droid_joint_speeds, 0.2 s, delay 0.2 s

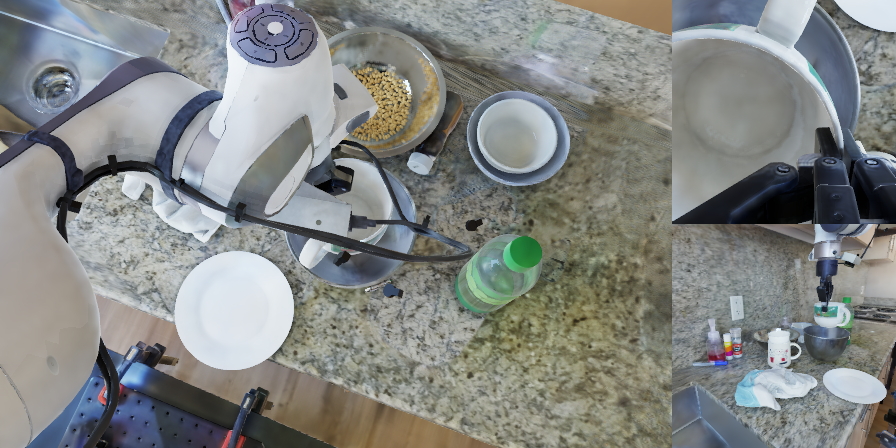R joints 7 -5 -19 -131 -5 125 -20, 483 -114 400, -3 -3 -100, -17 98 -3, 5. Camera 256 -247 1145, 26 10 -96, 36 -93 0

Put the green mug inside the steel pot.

[-0.01, 0.06, -0.01, 0.06, 0.03, 0.00, -0.04, 1.00]
